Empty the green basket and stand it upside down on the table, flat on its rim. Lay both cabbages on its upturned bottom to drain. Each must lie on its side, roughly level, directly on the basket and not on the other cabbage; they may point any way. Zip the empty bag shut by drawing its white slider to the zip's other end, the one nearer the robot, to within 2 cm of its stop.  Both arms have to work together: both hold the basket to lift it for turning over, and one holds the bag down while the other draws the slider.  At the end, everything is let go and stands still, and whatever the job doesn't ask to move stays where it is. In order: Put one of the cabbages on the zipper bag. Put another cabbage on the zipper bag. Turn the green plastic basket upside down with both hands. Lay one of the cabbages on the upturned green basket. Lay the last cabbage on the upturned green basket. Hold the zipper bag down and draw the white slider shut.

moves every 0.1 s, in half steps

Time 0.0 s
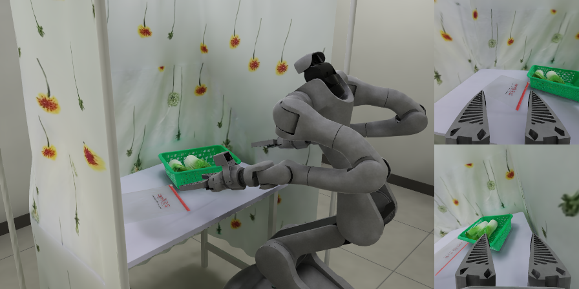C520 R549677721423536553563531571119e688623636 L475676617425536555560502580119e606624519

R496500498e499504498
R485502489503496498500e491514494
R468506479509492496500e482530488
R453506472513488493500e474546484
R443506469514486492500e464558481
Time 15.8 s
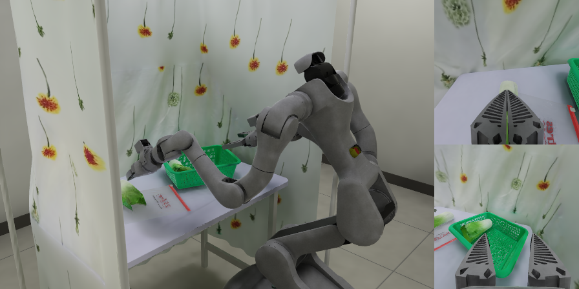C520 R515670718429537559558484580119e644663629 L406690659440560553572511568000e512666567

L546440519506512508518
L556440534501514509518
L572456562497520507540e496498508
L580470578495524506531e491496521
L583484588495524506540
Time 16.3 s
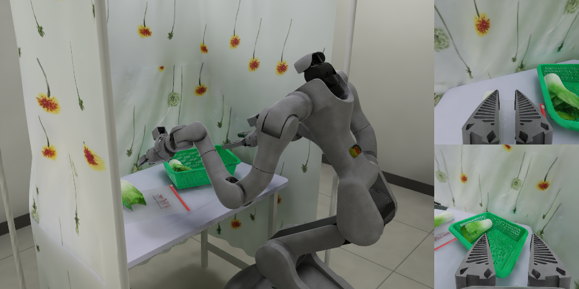C520 R515670718429537559558484580119e644663629 L424679674447557563582516555051e512665568

L583494591493524507532
L581500589492526506540
L579500589493526507529
L576512588493524507515
L574520590493524507500
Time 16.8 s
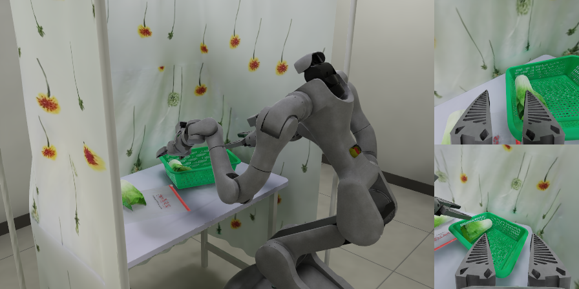C520 R515670718429537559558484580119e644663629 L446682698460559570592523532098e509664575

L563526578495520506500
L552528566495518506500
L535524546496512505500
L519516530498508504500e519510523
L506508515e519510516
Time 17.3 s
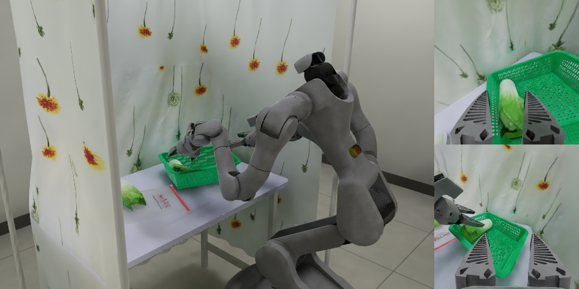C520 R515670718429537559558484580119e644663629 L457688710466560572594528520098e510664581

L509506509
hold
hold
hold
hold
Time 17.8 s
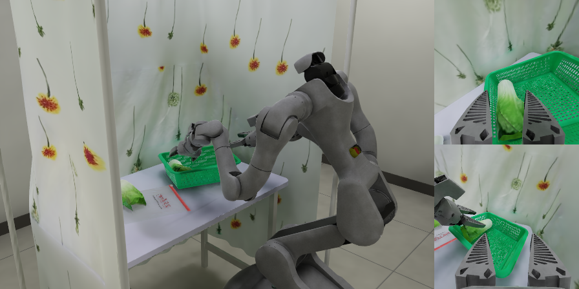C520 R515670718429537559558484580119e644663629 L457688711467560572594528520098e511665582

hold
hold
L497506502499498498500
L495512506496498498500
L490524517492498499500
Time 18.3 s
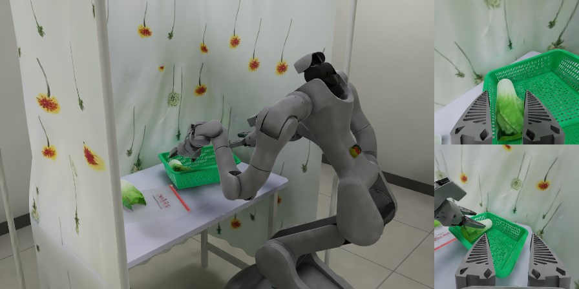C520 R515670718429537559558484580119e644663629 L457691712467562571594527520098e511664584

L488534524490496500500e502492543
L481542528489494498500e506492553
L490548537489496495500
L488540535490498497500
L488532531492498499500
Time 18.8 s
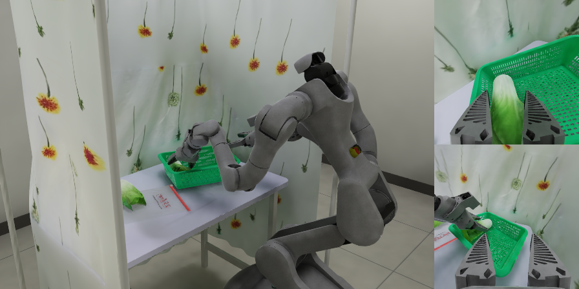C520 R515670718429537559558484580119e644663629 L453703718466570563594527521098e511662594

L490522524494498499500
L492516520e513496528
L496510515e515500521
L503508510497500500500
L504504505497500500495
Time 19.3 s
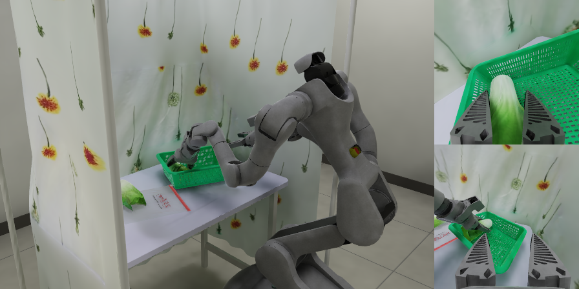C520 R515670718429537559558484580119e644663629 L452706721466571561594528521098e513661599

L501498502500500500495
L500498500500500500492
L500500500500500500492
L500498500500500500492
L500500500500500500492
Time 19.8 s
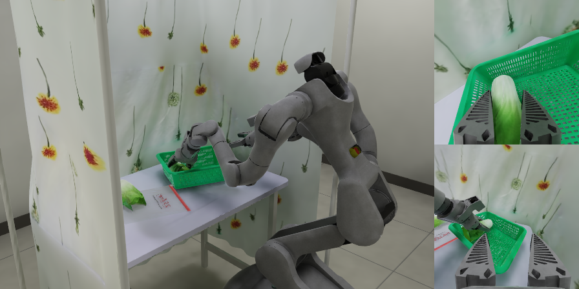C520 R515670718429537559558484580119e644663629 L452706721466571561594528521083e513661599

L500500500500500500492
L500500500500500500492
L500500500500500500492
L500500500500500500492
L500500500500500500492
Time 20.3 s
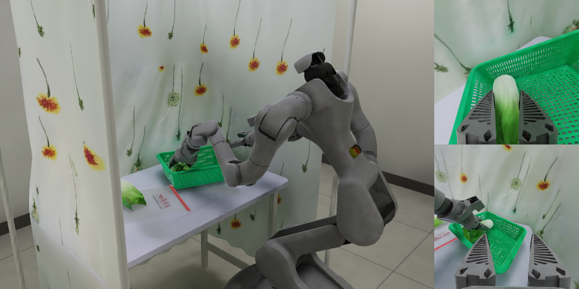C520 R515670718429537559558484580119e644663629 L452706721466571561594528521069e513661599

L500500500500500500492
L500500500500500500492
L500500500500500500495
L500500500500500500495
L500500500500500500506
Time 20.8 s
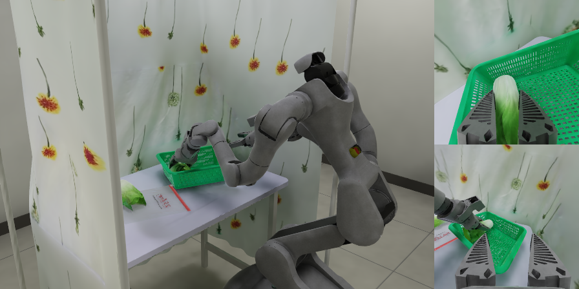C520 R515670718429537559558484580119e644663629 L452706721466571561594528521067e512660600

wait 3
L500486500
L499474498
L496442501
L492414499501498502506
L486386501e461460528
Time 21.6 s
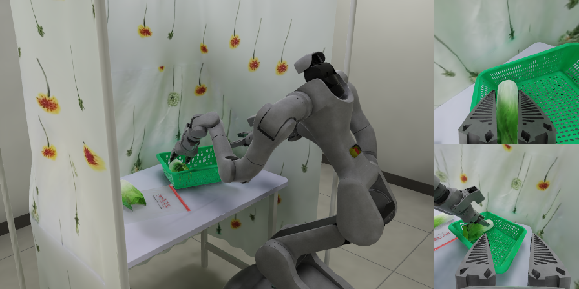C520 R515670718429537559558484580119e644663628 L452695721466572561594527520061e508656602

L484374499501498502506e470456541
Re491494484 L472384498503494498500
Re492492481 L460404496504492495506
R500500500 L500500500500500500500
R500500500 L500500500500500500506
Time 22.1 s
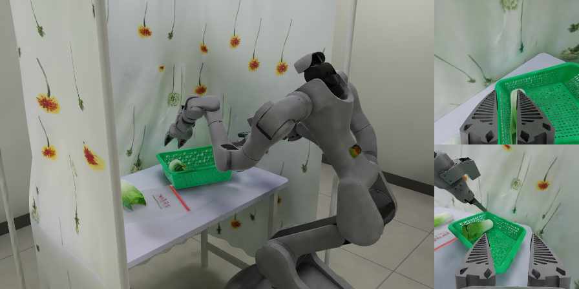C520 R515670718429537559558484580119e644662627 L447677719465572560594526524054e504650609

L506502498
L489484498500498500506
L496496498
L496498498500500500506
hold
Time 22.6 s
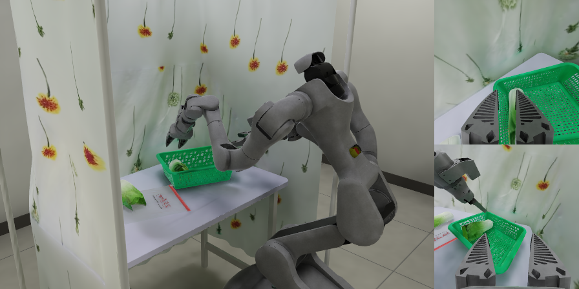C520 R515670718429537559558484580119e644662626 L447677719466572560594525524048e504649609

L497500500500500500506
hold
L500500500500500500506
hold
L500498500500500500506
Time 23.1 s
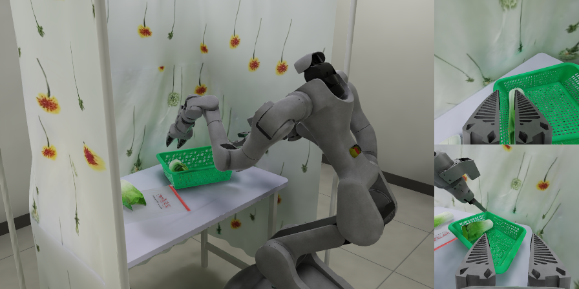C520 R515670718429537559558484580119e644662626 L447677719466573560594525524041e504649609

hold
L500500500501500502506
L500500500
L500502500500500500506e496498498
Le493496497
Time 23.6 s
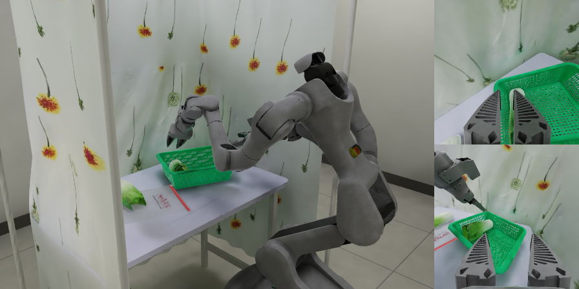C520 R515670718429537559558484580119e644662626 L447676719465572560594525524035e504649609

L500500500500500500506
hold
L503500500500500500506
hold
L500500500500500500506
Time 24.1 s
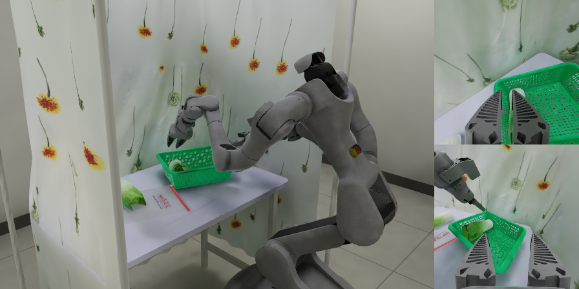C520 R515670718429537559558484580119e644662626 L447677719465572560594525524028e503649608

hold
L500500500500500500506
hold
L500500500500500500506
hold
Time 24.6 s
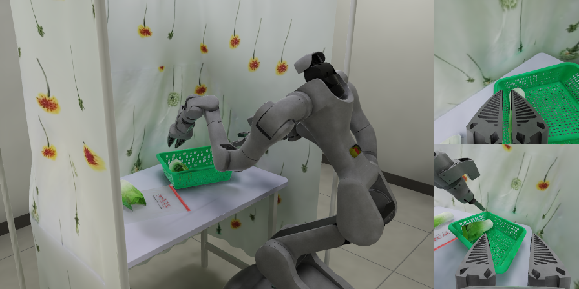C520 R515670718429537559558484580119e644662626 L447677719465572560594525524021e503649608

L500498500500500500506
hold
L501500502500500500506
hold
L500502500500500500506
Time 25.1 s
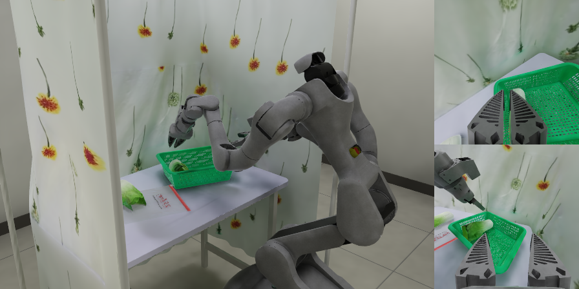C520 R515670718429537559558484580119e644662626 L447676719465572560594525524015e503649608

L500502500
L500502500500500500506
hold
L502502499500500500506
hold
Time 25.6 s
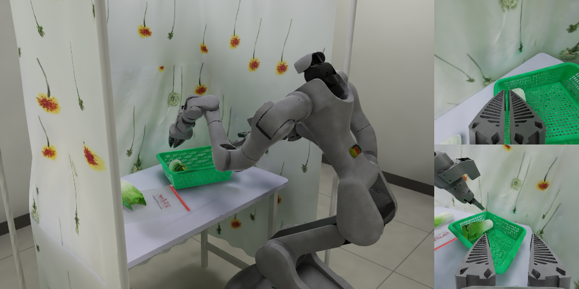C520 R515670718429537559558484580119e644662626 L447677719465572560594525524008e503649608

L500500500500500500506
hold
L500500500500500500506
hold
L500500500500500500506
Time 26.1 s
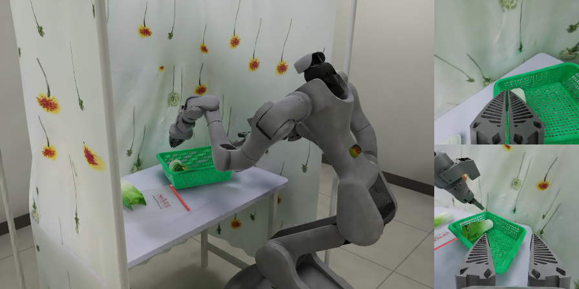C520 R515670718429537559558484580119e644662626 L447677719465572560594525524002e503649608

hold
L500500500500500500506
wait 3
L498498501e498498501
L501498504e496496501
L501496509500504500500e494494502
L503492515500506503500e490490500
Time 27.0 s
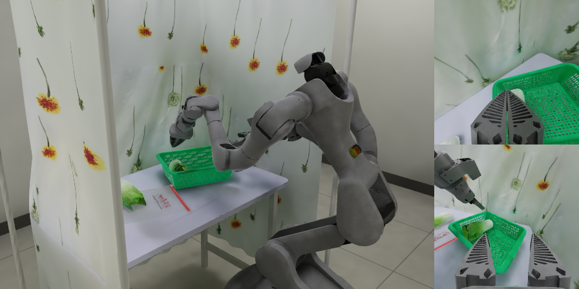C520 R515670718429537559558484580119e644662626 L448676720466572560594525523000e503648609

L503490518501506504500e487488499
L504490522501508504500e487488499
L503486525501508504500e484486499
L507486530500510507500e483482500
L507486530500510507500e480482500
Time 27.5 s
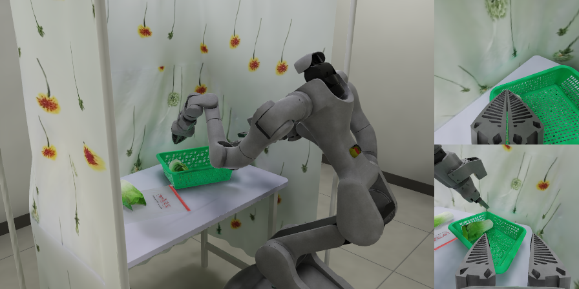C520 R515670718429537559558484580119e644662626 L450674727468571563595528516000e499645609

L508486531500512507500e479480498
L509484533500512507500e477478499
L509486533502512506500e476476498
L512486533502512506500e475474496
L512488531500514507500e475472496
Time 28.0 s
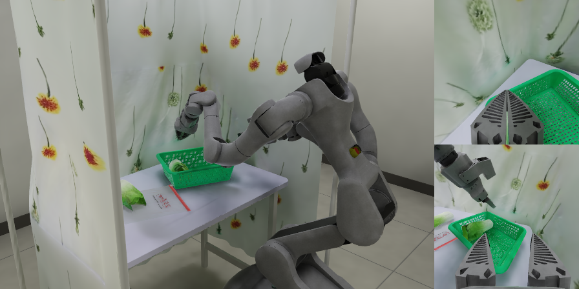C520 R515670718429537559558484580119e644662626 L455672736473569567595532505000e494640608

L513488532500514507500e476470498
L514490529501512504500e475468496
L515492528501510504500e475466496
L512494523501510504500e474466494
L512496521501508502500e474464491
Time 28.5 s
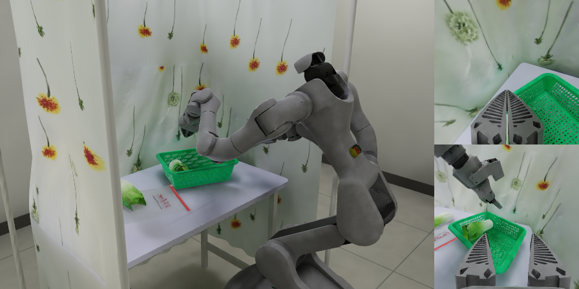C520 R515670718429537559558484580119e644662626 L462672743479568570594534495000e488632607

L512498516501508502500e474464491
L509498513501506502500e475462493
L509500509500504500500e477462492
L505500504499502498500e477460492
L503502500500502497500e479460491
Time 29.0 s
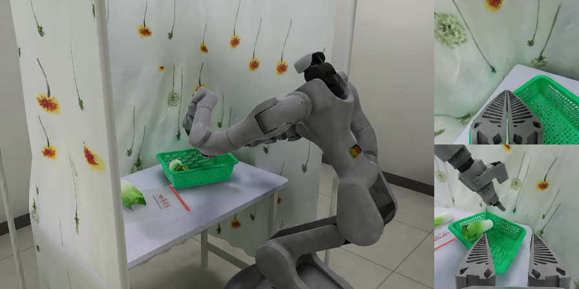C520 R515670718429537559558484580119e644662626 L467674746485568571594532490000e483624605

L496502495499500496500e479460488
L493504490498496494500e480460490
L491502487498494494500e482458488
L488502484498492494500e482460488
L482502481498490494500e483460487
